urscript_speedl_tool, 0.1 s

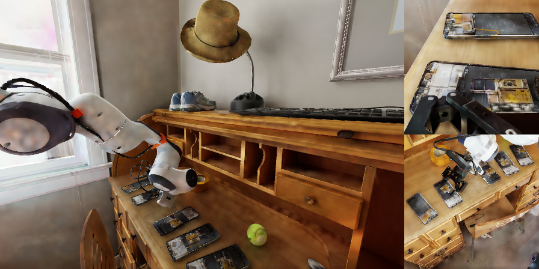R -257 450 774, -66 50 56, 65 0 76, 79. Camera 638, 0 19 98, 100 0 0

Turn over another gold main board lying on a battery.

speedl(in_tool([0.000, 0.000, 0.000, 0.00, 0.00, 0.00]), a=5)
rq_move(140)
